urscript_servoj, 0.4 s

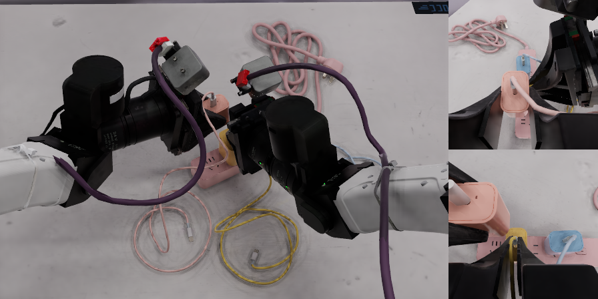R joints 36 102 47 35 6 4, 401 -38 89, 82 45 -35, 48 -88 -2, 5. L joints -28 105 56 35 33 10, 400 -7 144, 46 -87 -20, -89 -46 -5, 27. Camera -85 9 760, 56 -4 -83, -5 -100 1
servoj([0.6226, 1.7853, 0.8172, 0.6142, 0.1036, 0.0670]) # right
rq_move(240) # right
servoj([-0.4826, 1.8294, 0.9800, 0.6098, 0.5804, 0.1766]) # left
rq_move(174) # left

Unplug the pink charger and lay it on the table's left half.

servoj([0.6232, 1.7973, 0.8132, 0.5857, 0.1030, 0.0691]) # right
rq_move(255) # right
servoj([-0.4488, 1.7987, 0.9673, 0.5692, 0.6819, 0.2075]) # left
rq_move(255) # left
